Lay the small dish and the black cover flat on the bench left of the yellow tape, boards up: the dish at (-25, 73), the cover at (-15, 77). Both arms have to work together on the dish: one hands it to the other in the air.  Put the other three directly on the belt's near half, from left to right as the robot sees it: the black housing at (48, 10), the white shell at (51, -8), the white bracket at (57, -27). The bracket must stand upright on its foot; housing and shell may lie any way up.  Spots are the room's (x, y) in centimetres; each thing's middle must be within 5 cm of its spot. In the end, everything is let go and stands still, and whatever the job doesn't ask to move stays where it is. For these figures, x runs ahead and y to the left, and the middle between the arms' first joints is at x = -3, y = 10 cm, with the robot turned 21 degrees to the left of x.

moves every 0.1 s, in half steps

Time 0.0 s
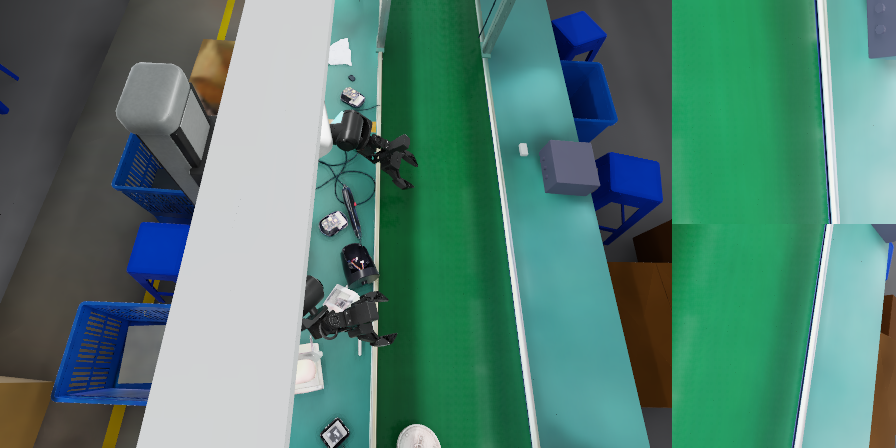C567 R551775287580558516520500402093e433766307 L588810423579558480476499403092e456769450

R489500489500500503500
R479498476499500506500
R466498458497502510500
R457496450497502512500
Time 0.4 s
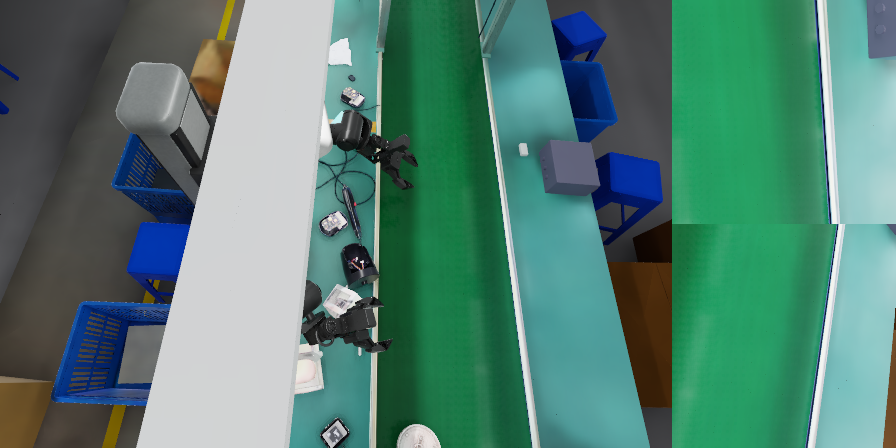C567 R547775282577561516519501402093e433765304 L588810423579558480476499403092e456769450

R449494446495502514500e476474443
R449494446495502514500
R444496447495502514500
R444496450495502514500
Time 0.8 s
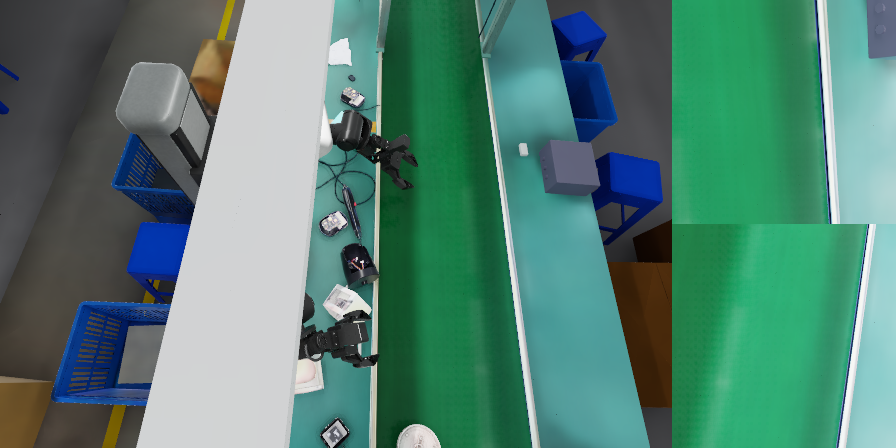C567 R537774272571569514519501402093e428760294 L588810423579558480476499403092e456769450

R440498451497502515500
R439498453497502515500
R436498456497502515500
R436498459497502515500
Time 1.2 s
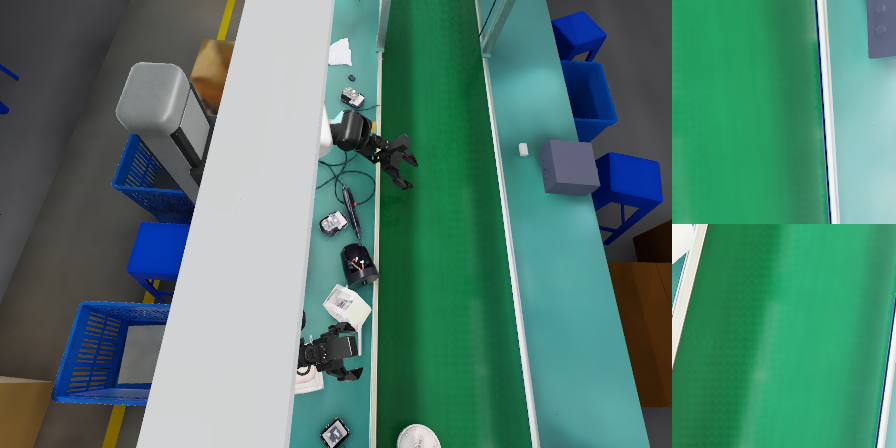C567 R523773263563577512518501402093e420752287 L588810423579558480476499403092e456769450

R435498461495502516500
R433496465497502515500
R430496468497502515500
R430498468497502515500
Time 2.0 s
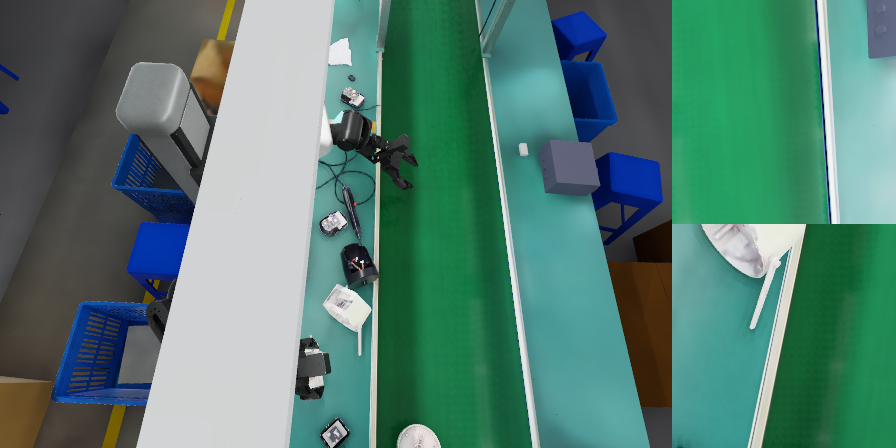C567 R495772252545589508516501401093e405738286 L588810423579558480476499403092e456769450

R456500488497502510500
R460500490498502507500e470466507
R456498491499500508500e467458510
R450496488497502510500
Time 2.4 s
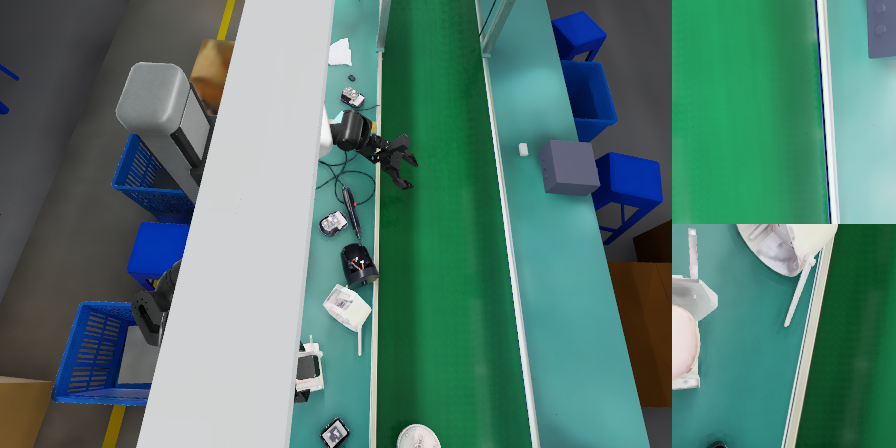C567 R486772250540591506515500401093e399731288 L588810423579558480476499403092e456769450

R472498493498500507500
R478498497499500506500
R476498498
R476498498498502504500e480472507
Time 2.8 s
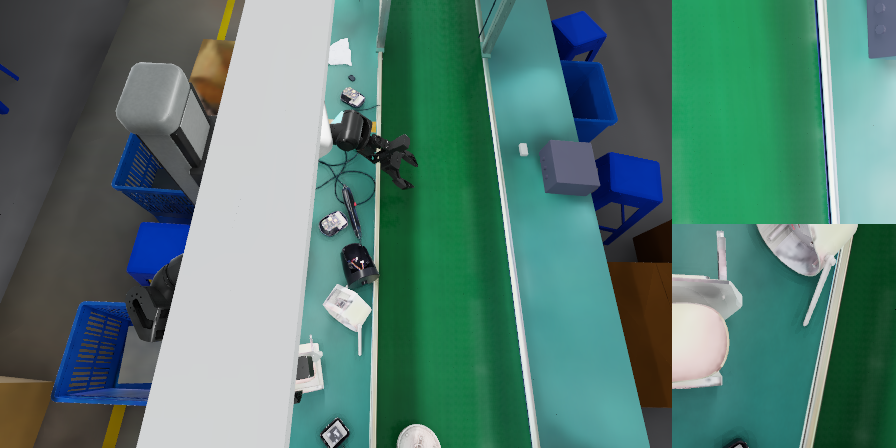C567 R482771249537593506515500401093e396728290 L588810423579558480476499403092e456769450

R480500497e484468502
R482498496499500506500
R485498497
R489498499
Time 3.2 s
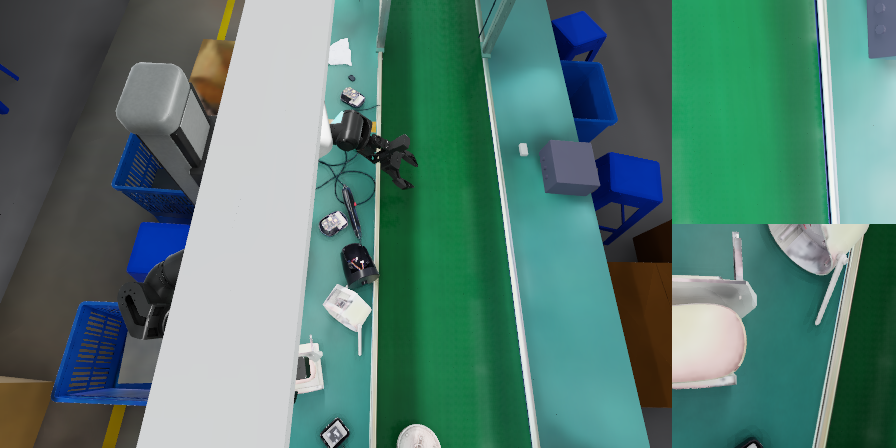C567 R479771249535594505515500401093e394724290 L588810423579558480476499403092e456769450

R487500500500500503500
R487500500
R490500500
R494498499e494486499
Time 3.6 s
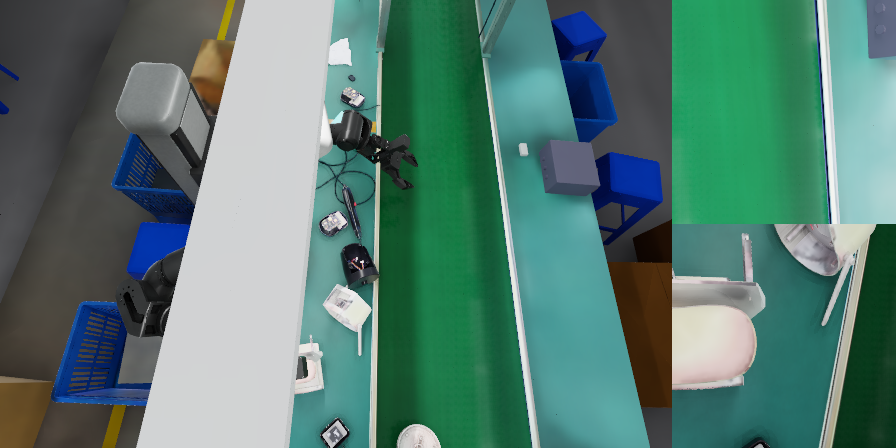C567 R477771249534594505514500401093e393723292 L588810423579558480476499403092e456769450

Re495486496
R498498497
hold
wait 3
R504514505
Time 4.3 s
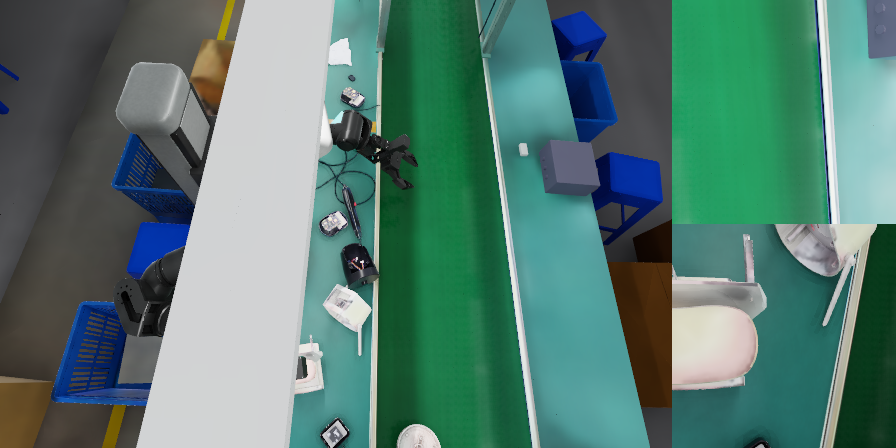C567 R477771249534594505514500401093e392722292 L588810423579558480476499403092e456769450

R507526510498498501500
R513542513
R517550509
R512536509
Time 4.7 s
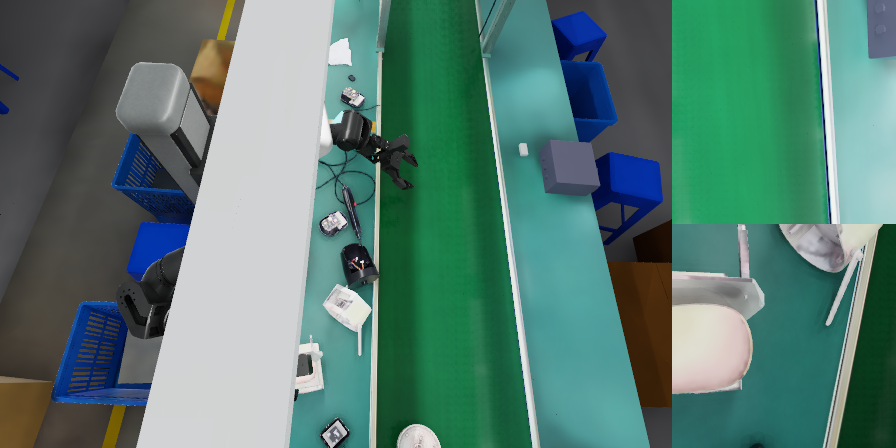C567 R479779250533594504515499401093e393724292 L588810423579558480476499403092e456769450

R510528507
R512530503
R514530505
R508516504
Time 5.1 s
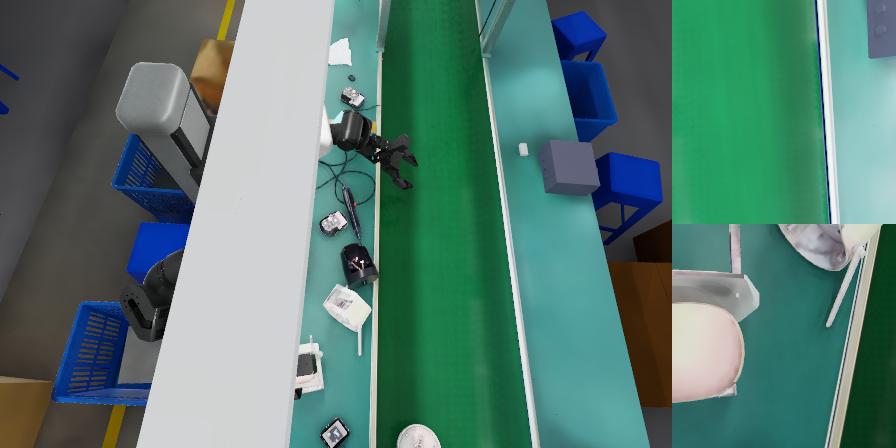C567 R481784251533594505515500401093e394726292 L588810423579558480476499403092e456769450

R507512502
R506514501
R507516502
R504510502
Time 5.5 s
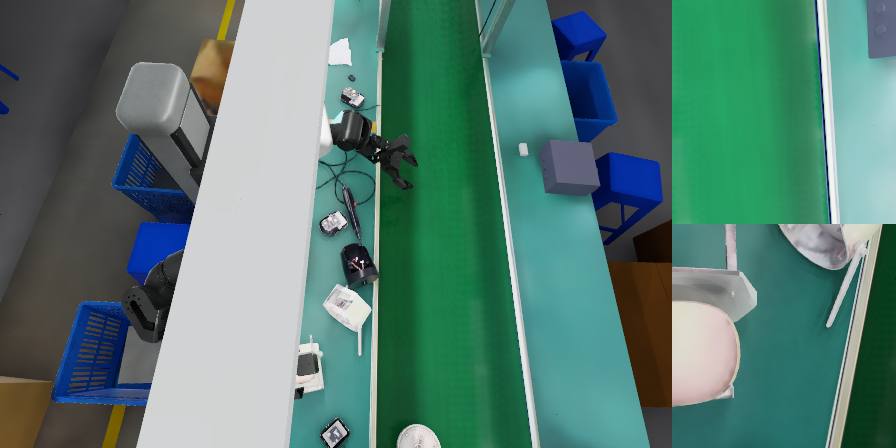C567 R482787251533594505515500401093e394727292 L588810423579558480476499403092e456769450

R504508502
R506510501
R506510501
R506510501e501494494
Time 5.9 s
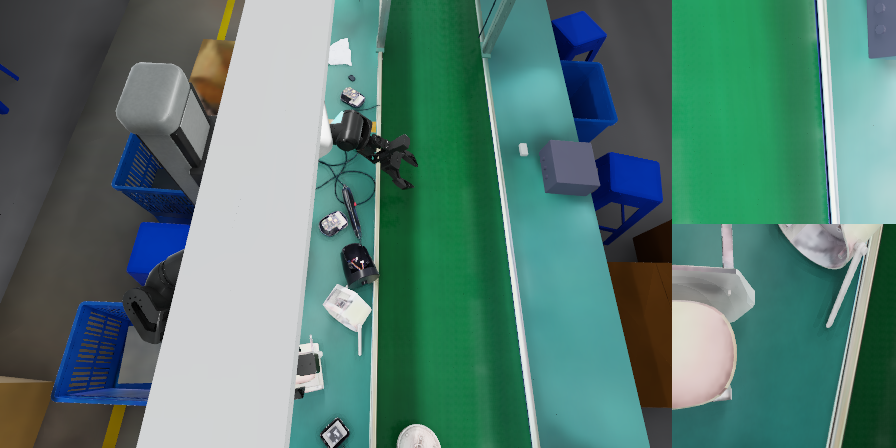C567 R483789251533594505515500401093e395727291 L588810423579558480476499403092e456769450

R506508501e500494493
R500506500
hold
hold
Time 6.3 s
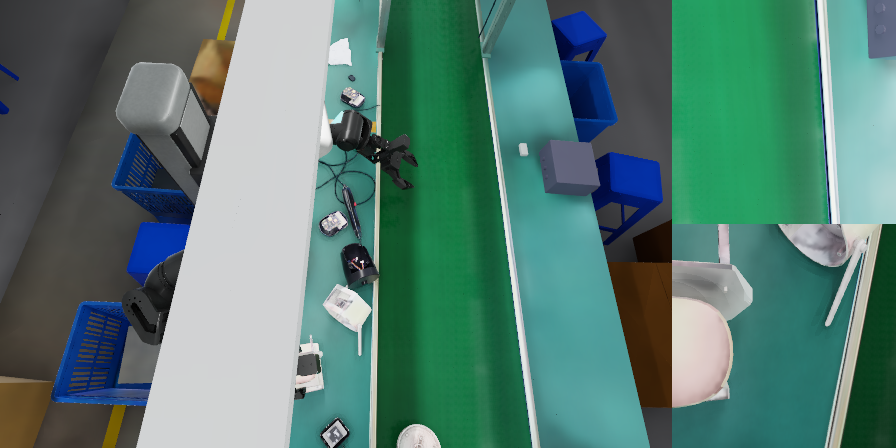C567 R483789251533594505515500401093e395727291 L588810423579558480476499403092e456769450

hold
hold
R500500503500498500460
R498500501500498500460
R498500501500500500460
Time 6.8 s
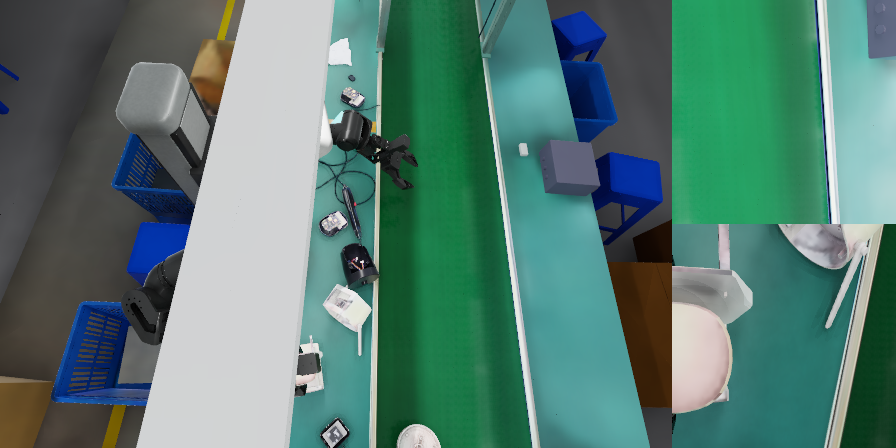C567 R483790251533594505516500401081e395726291 L588810423579558480476499403092e456769450

R500500500500500500460
R500500500500500500460
R500500500500500500460
R500474500
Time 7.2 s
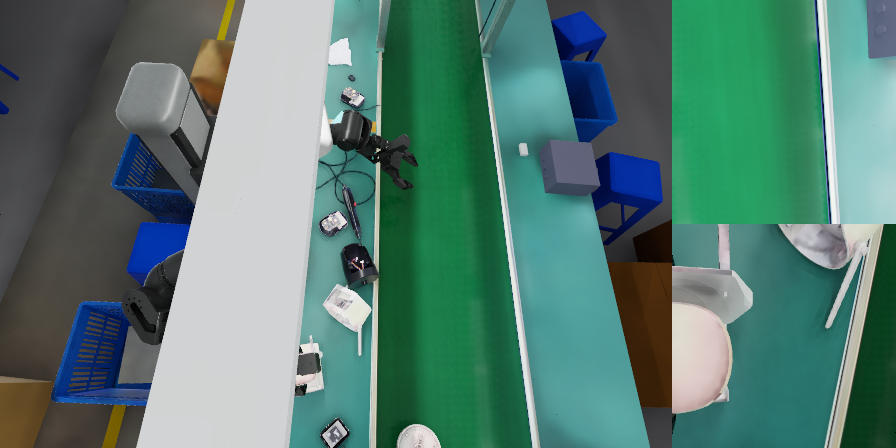C567 R483790251533594505516500401081e394726291 L588810423579558480476499403092e456769450

R502446499
R514412495499494498490
R520394493497492500490
R536388488496484498490
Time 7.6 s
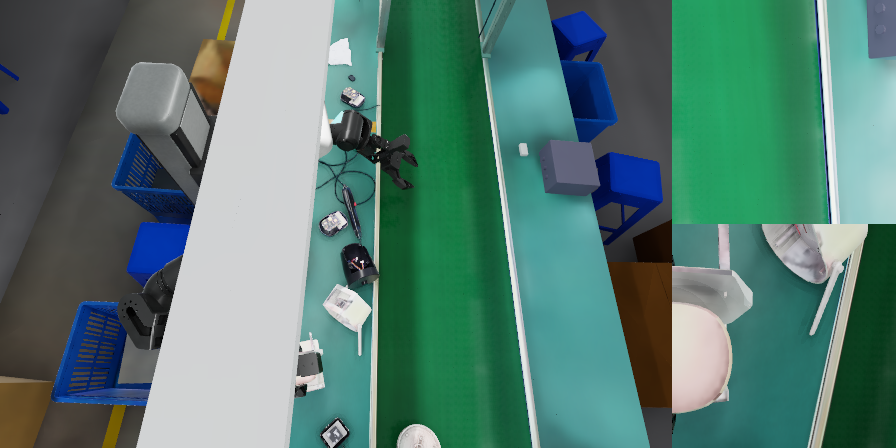C567 R484775252533594507518502402081e396722284 L588810423579558480476499403092e456769450

R550392487496478498490
R555414483497476500490
R561436484497474500490
R562456485497472500490
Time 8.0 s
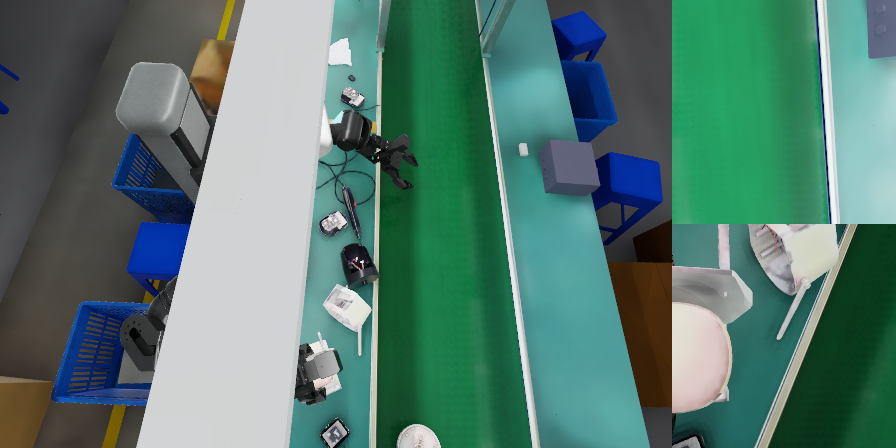C567 R495757250531594512534501406081e405715268 L588810423579558480476499403092e456769450

R563466487499470498490e547458446
R566478487500470500490e548456451
R567482482498472501490
R567490486500470500490
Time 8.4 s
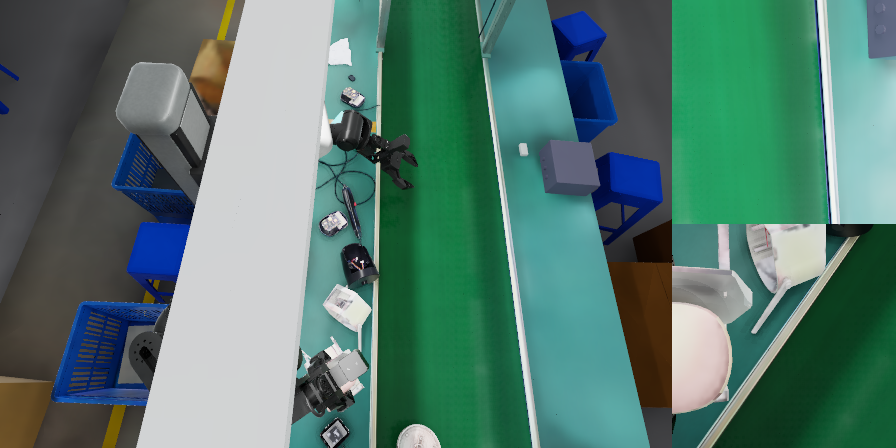C567 R510752247528594519556500417081e417707257 L588810423579558480476499403092e456769450

R567496489500470500490
R567498489500470500490
R570496489500470500490
R569496488500470500490e565470470
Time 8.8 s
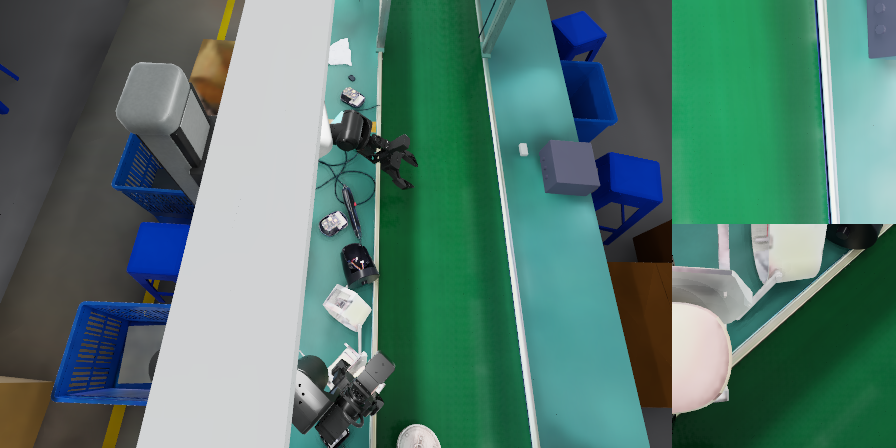C567 R524751245523594524574500432081e430703250 L588810423579558480476499403092e456769450

R569496488502468499490e568468473
R567498486500470500490
R567498486500472500490
R567502489501470502490
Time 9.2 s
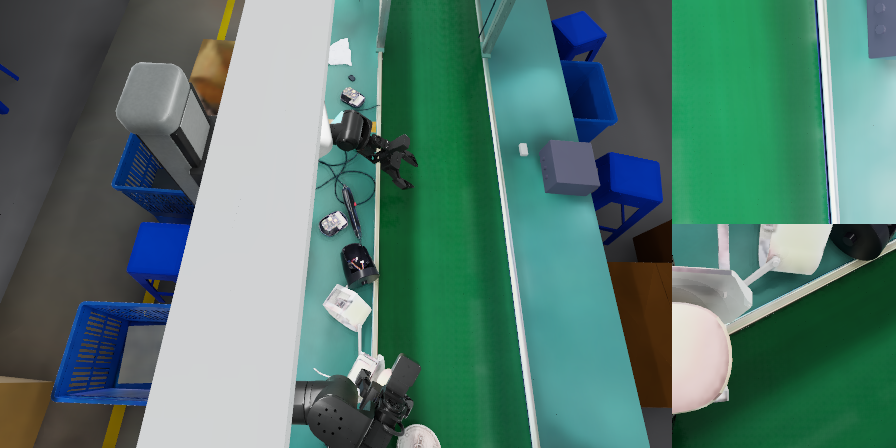C567 R537751243518594529586499448081e443698245 L588810423579558480476499403092e456769450

R567504486501470502490
R566512487501472502490
R566518487500472500490
R559530488498474501490
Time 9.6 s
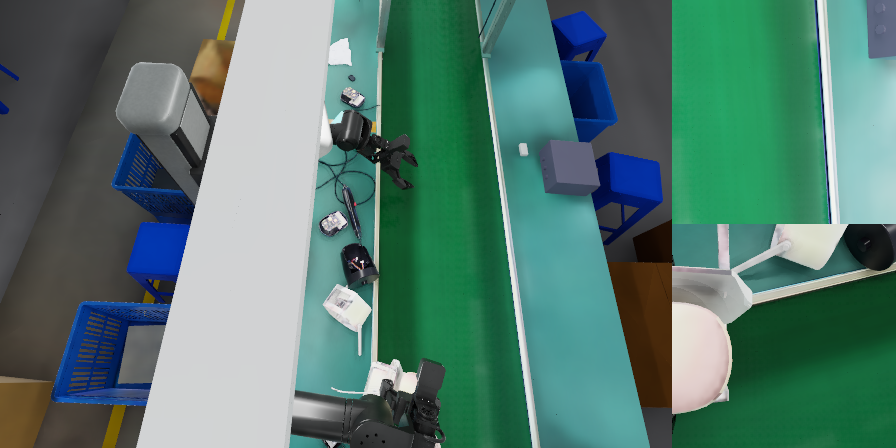C567 R552754240510594532596499471081e463694245 L588810423579558480476499403092e456769450

R556538487500476503490
R547550489501480502490
R541556491500484500490
R531564491498488501490
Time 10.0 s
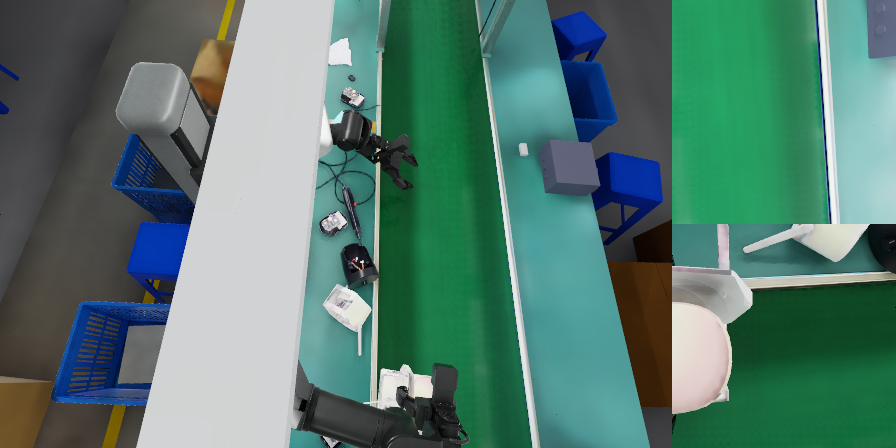C567 R562764238506594533599499486081e479694248 L588810423579558480476499403092e456769450

R526566495501488502490
R516570495501492502490
R511570494498496501490
R503544498
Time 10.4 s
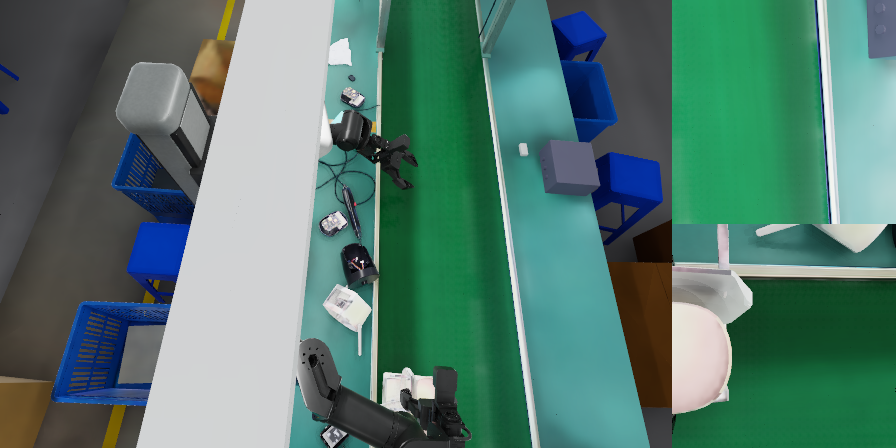C567 R565776237503594533600500491081e489699251 L588810423579558480476499403092e456769450

R503534500
R506536501
R504538502
R501522502
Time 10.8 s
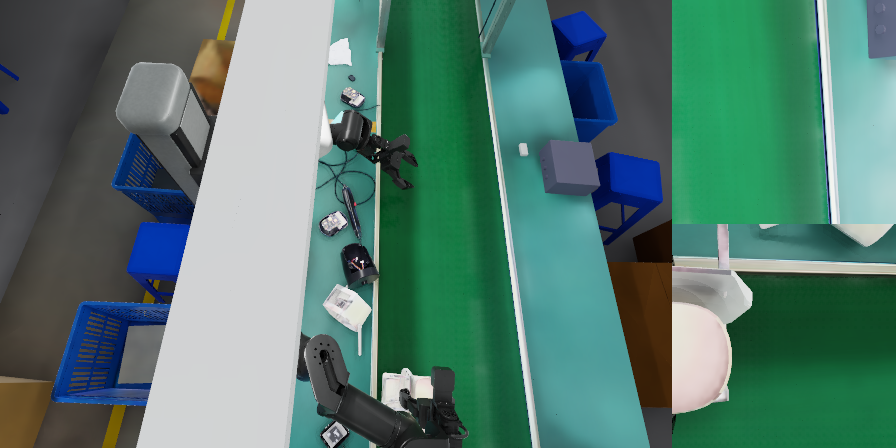C567 R566783237503594533600500491081e493702253 L588810423579558480476499403092e456769450

R501516502
R503516500e516510511
R502518503e519510511
R500512500
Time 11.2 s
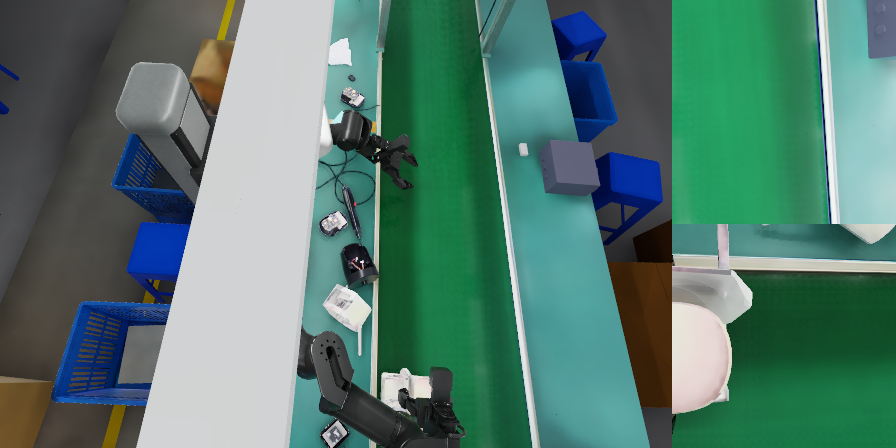C567 R565787237503594533600500491081e495704255 L588810423579558480476499403092e456769450

R503508500
R504508502e513512510
R502510503
R502506503e512512509
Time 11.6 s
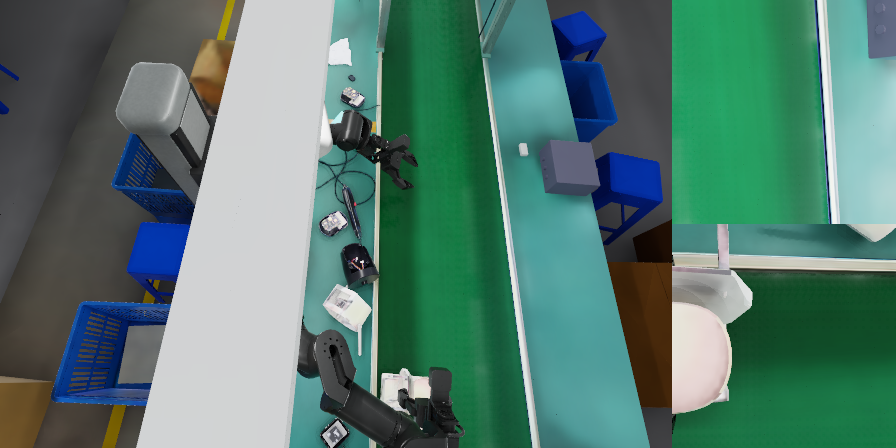C567 R566789237503594533600500491081e496705255 L588810423579558480476499403092e456769450

R502506503e512512509
R504506502e513512510
R504504502e513512510
Re510508507
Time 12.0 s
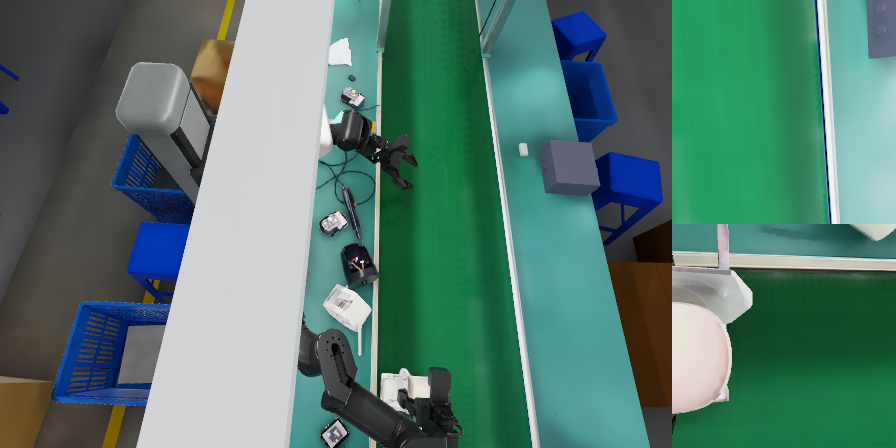C567 R566790237503594533600500491081e496706256 L588810423579558480476499403092e456769450

Re508506507
R504496502e508506507
R505496504e508506507
R505496504e508506507
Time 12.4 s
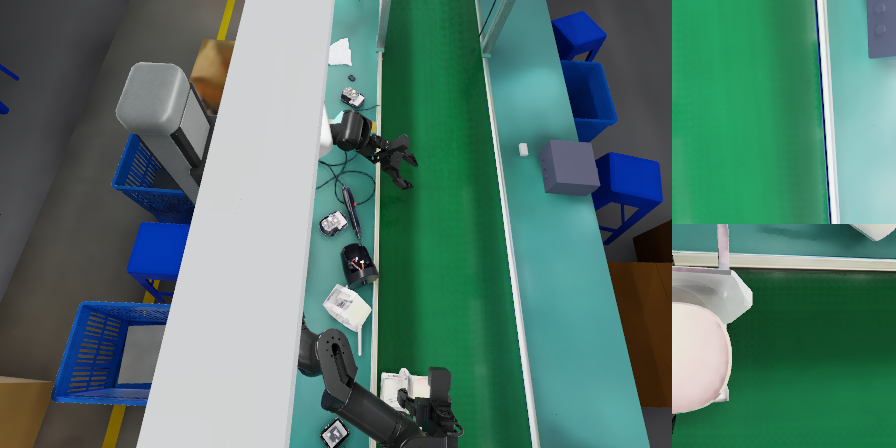C567 R566790237503594533600500491081e496706256 L588810423579558480476499403092e456769450

Re508506507
Re508506507
Re506506505
Re506506505
Re506506505
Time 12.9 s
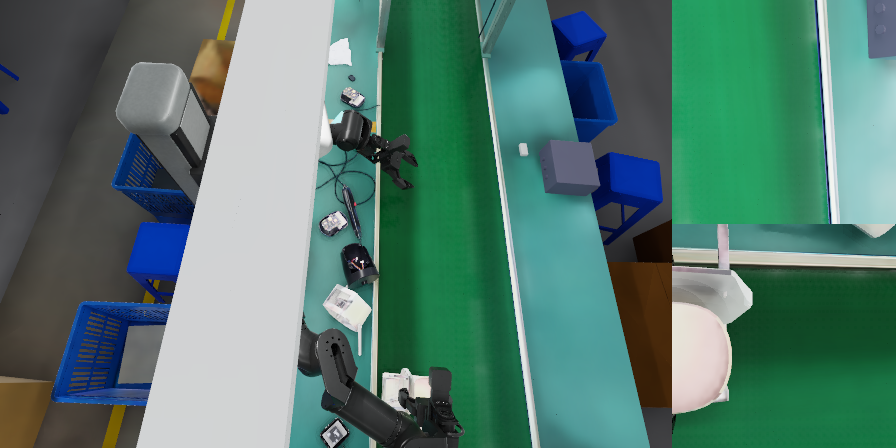C567 R566790237504594533600499491081e496706256 L588810423579558480476499403092e456769450

Re506506505
Re506506505
Re506506505
Re506506505
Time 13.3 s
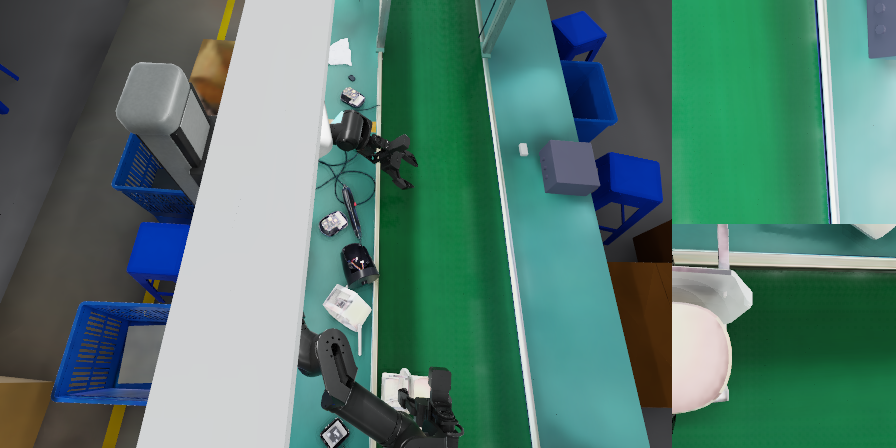C567 R566790237503594533600500491081e496706256 L588810423579558480476499403092e456769450

R500500500500498500514e508506507
R500500500500498500512e508506507
R502500499500500500511
R499500498500500500506
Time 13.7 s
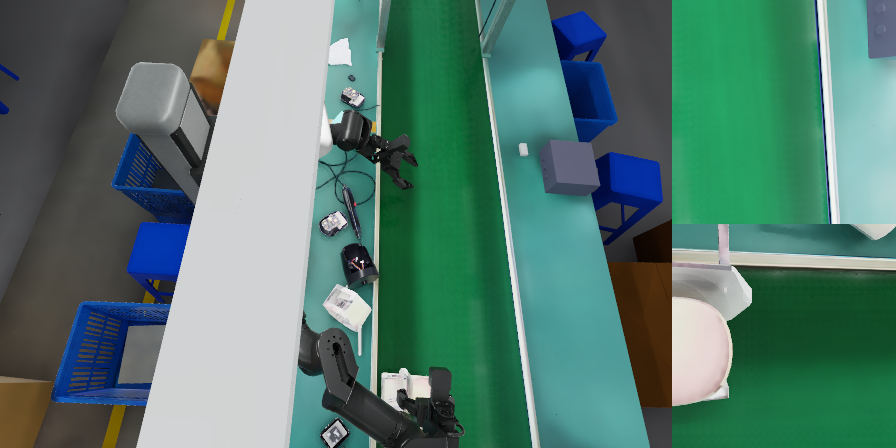C567 R566790237503594533600500492092e497706256 L588810423579558480476499403092e456769450

R498474494
R498448491
R502414486
R502394486
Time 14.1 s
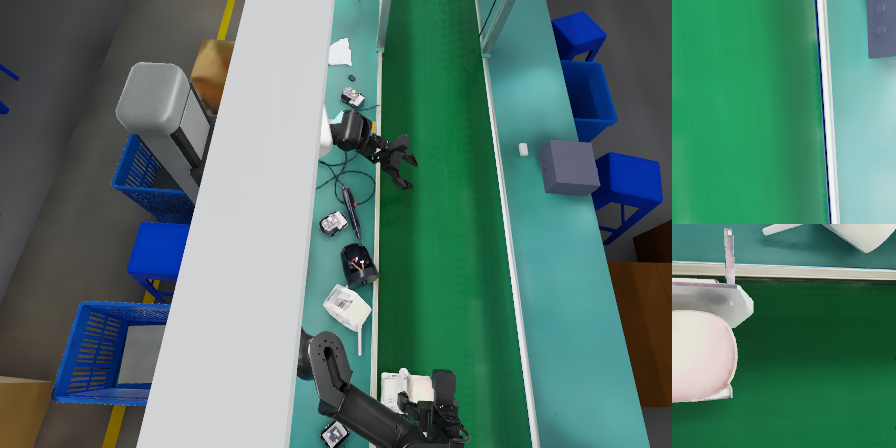C567 R565781236502594534600501492093e494701254 L588810423579558480476499403092e456769450

R499414516500490497500
R496444548500480497500
R490482566502476499500
R488508567502478499500
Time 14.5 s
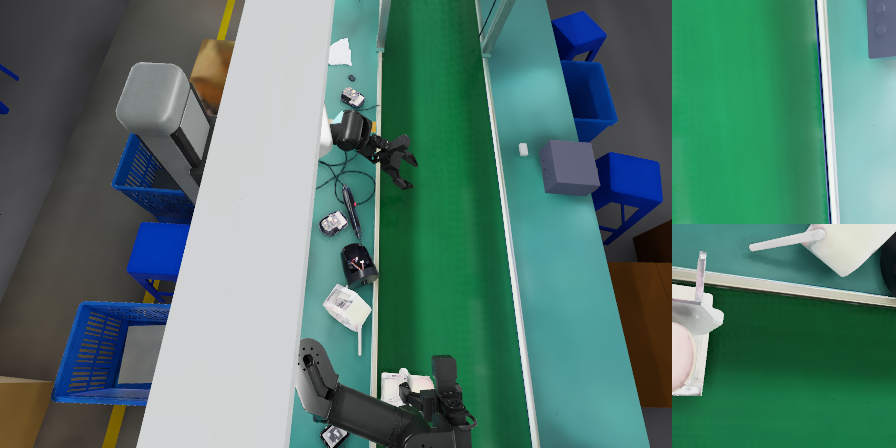C567 R564769245499594534600499505093e487695251 L588810423579558480476499403092e456769450

R484522565501478502500
R484522565501478502500
R481524565500478500500
R477524563500478500500
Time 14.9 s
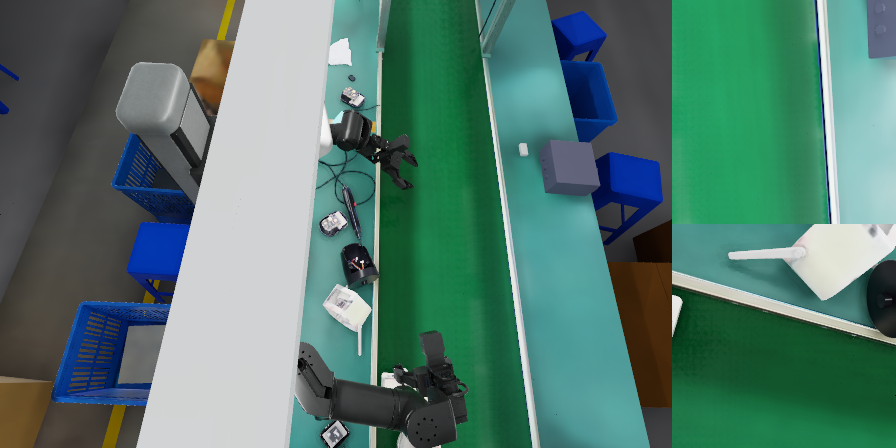C567 R560774258493594534598500520093e484695249 L588810423579558480476499403092e456769450

R475524562501478502500
R473524561501478502500
R468526560501478502500
R465526560501478502500
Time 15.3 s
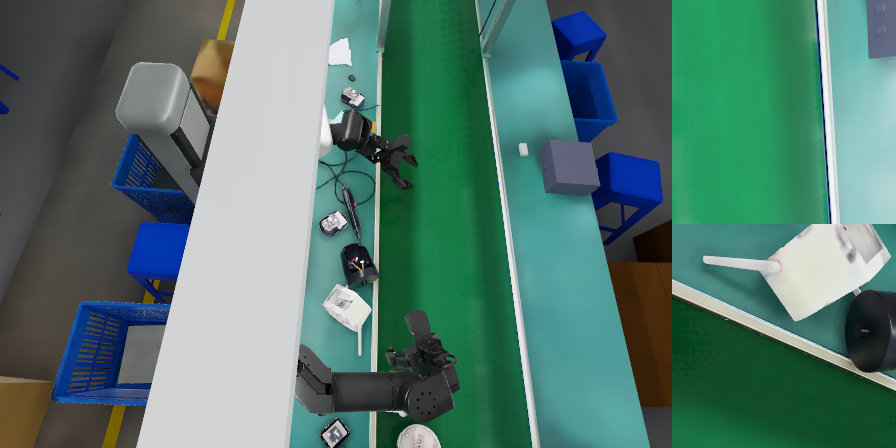C567 R556778270488594533594500534093e483696249 L588810423579558480476499403092e456769450

R464526558501478502500
R463526556500478500500
R460528556501478502500
R459526554501478502500
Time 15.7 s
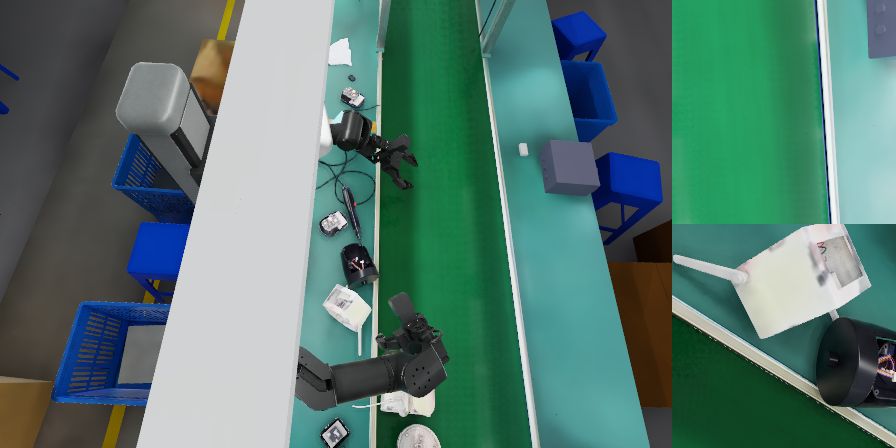C567 R547783283483594531587500550093e481696248 L588810423579558480476499403092e456769450

R457526553501478502500
R455526552501478502500
R452528549501478502500
R450526550501478502500e504496502
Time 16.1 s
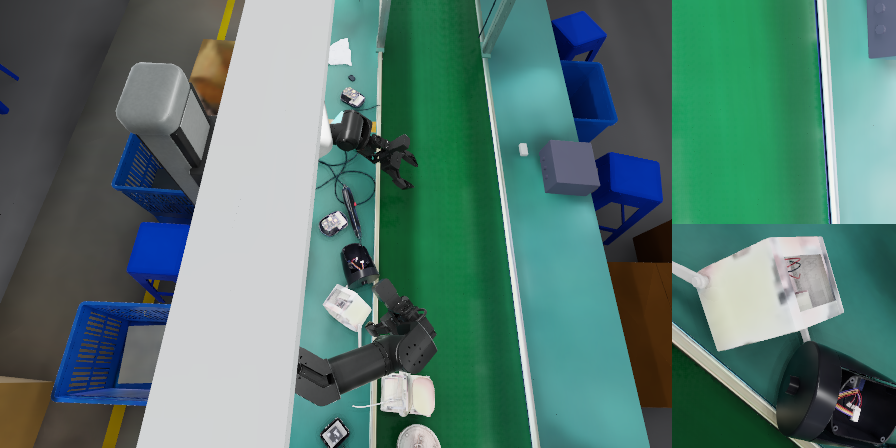C567 R540788292478593528579500561093e480697248 L588810423579558480476499403092e456769450

R449526549501478502500e506494501
R450524546501476502500
R469514526501486502500
R473512523501488502500
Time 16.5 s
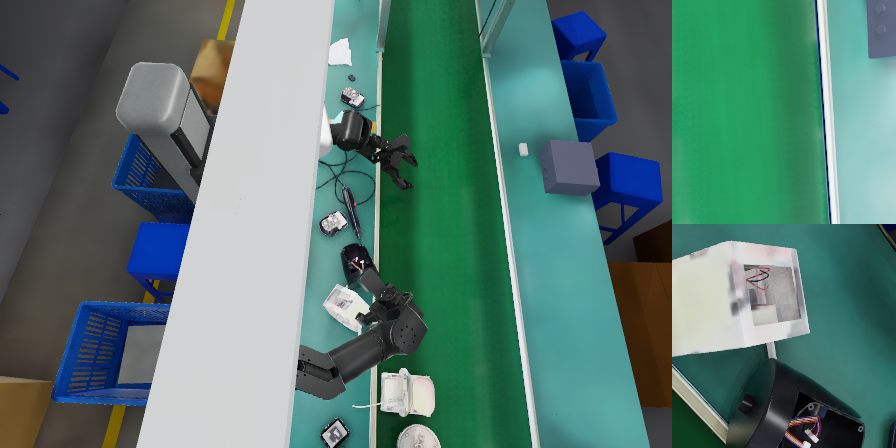C567 R531792301474593526569499572093e481697248 L588810423579558480476499403092e456769450

R468516524500488500500
R463516528500488503500
R479510516500492503500
R484508512500494500500
